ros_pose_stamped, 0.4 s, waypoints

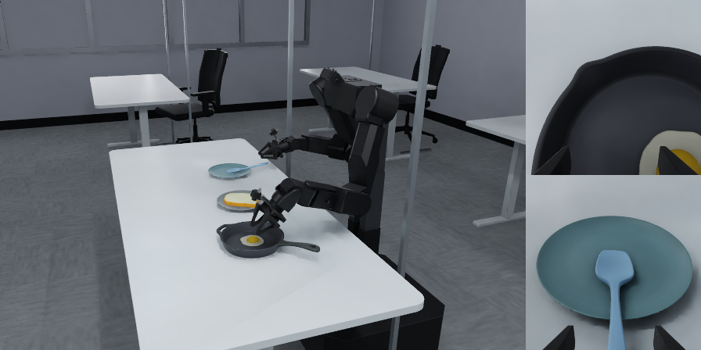R 231 -415 86, 95 -10 -30, -10 -99 4, 44. L 518 347 93, 67 -9 -73, 2 -99 14, 49. Camera 971 1696 796, -31 -89 -34, -94 33 0
right_pose: {position: {x: 0.2314, y: -0.4147, z: 0.0859}, orientation: {x: 0.806, y: -0.028, z: 0.590, w: 0.044}}
right_gripper: {position: 0.0443}
left_pose: {position: {x: 0.5178, y: 0.3473, z: 0.0931}, orientation: {x: 0.930, y: 0.035, z: 0.360, w: 0.060}}
left_gripper: {position: 0.0491}

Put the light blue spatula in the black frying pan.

right_pose: {position: {x: 0.2317, y: -0.4153, z: 0.0855}, orientation: {x: 0.804, y: -0.028, z: 0.592, w: 0.046}}
right_gripper: {position: 0.0452}
left_pose: {position: {x: 0.5206, y: 0.3757, z: 0.0869}, orientation: {x: 0.930, y: 0.075, z: 0.351, w: 0.076}}
left_gripper: {position: 0.0504}
